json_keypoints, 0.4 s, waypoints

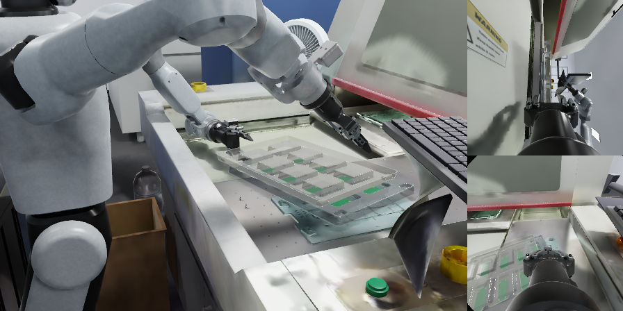R 622 -199 211, 71 -6 -71, -8 -100 0, 0. L 502 178 89, 22 -98 1, 0 1 100, 60. Camera 67 -944 555, 30 88 -37, 95 -33 -1
{"right": {"points": [537.2, -192.2, 295.4, 622.7, -189.0, 210.6, 621.0, -208.9, 210.6]}, "left": {"points": [475.9, 295.4, 87.8, 501.8, 178.5, 128.4, 501.9, 178.0, 48.7]}}

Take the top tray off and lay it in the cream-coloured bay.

{"right": {"points": [537.2, -192.2, 295.3, 622.7, -188.8, 210.6, 621.1, -209.3, 210.6]}, "left": {"points": [477.2, 295.1, 97.5, 502.7, 177.9, 109.0, 502.7, 177.9, 86.5]}}
